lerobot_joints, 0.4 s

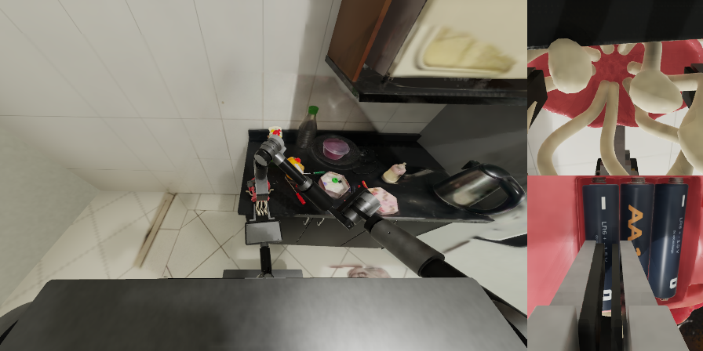R joints 149 -101 -136 -77 27 112 -42, 536 14 78, 27 4 -96, 96 9 27, 3. L joints -71 -107 150 -70 125 71 73, 471 9 24, 99 9 7, -9 100 0, 52. Torso joints 550. Base. Head 0 52. Camera 146 1 665, 63 -1 -78, 0 -100 0
{"right_j1.pos": 149.5, "right_j2.pos": -101.5, "right_j3.pos": -135.7, "right_j4.pos": -76.6, "right_j5.pos": 27.1, "right_j6.pos": 112.1, "right_j7.pos": -41.8, "right_grip.pos": 3, "left_j1.pos": -70.5, "left_j2.pos": -107.0, "left_j3.pos": 149.7, "left_j4.pos": -69.7, "left_j5.pos": 125.4, "left_j6.pos": 71.4, "left_j7.pos": 73.5, "left_grip.pos": 63, "t1.pos": 549.8, "forward.pos": 0.0, "left.pos": 0.0, "turn_left.pos": 0.0, "pan.pos": 0.0, "tilt.pos": 51.6}

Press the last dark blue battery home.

{"right_j1.pos": 149.0, "right_j2.pos": -101.3, "right_j3.pos": -136.1, "right_j4.pos": -76.3, "right_j5.pos": 26.9, "right_j6.pos": 111.3, "right_j7.pos": -41.8, "right_grip.pos": 2, "left_j1.pos": -70.5, "left_j2.pos": -107.0, "left_j3.pos": 149.7, "left_j4.pos": -69.7, "left_j5.pos": 125.4, "left_j6.pos": 71.4, "left_j7.pos": 73.4, "left_grip.pos": 14, "t1.pos": 549.8, "forward.pos": 0.0, "left.pos": 0.0, "turn_left.pos": 0.0, "pan.pos": 0.0, "tilt.pos": 51.5}
